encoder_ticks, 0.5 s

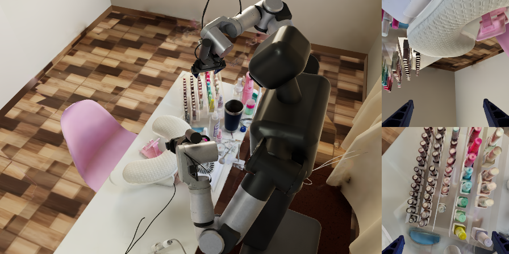R joints -108 -75 80 -116 -87 95 26, 391 -270 308, 29 -36 -88, -76 -64 1, 86. L joints -21 42 2 -145 64 89 -94, 347 92 272, 45 -55 -71, 77 64 0, 69. Camera 12 745 1217, 26 -59 -76, -91 -41 0
821,1192,2959,726,1053,3133,2342,86,1808,2521,2076,398,2777,3056,975,69

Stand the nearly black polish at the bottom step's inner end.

811,1157,2947,697,1041,3136,2317,95,1808,2521,2076,398,2777,3056,975,70
